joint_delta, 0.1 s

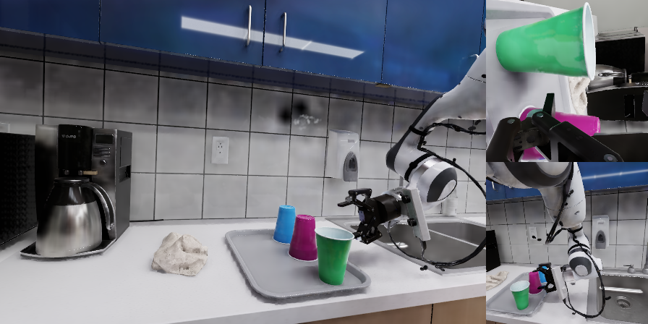R joints -53 34 25 -119 48 98 -53, 477 -9 133, 0 97 -26, 11 26 96, 88. Camera -61 439 311, 96 -28 -4, -27 -96 5

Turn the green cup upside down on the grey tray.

R532485464501527475850500
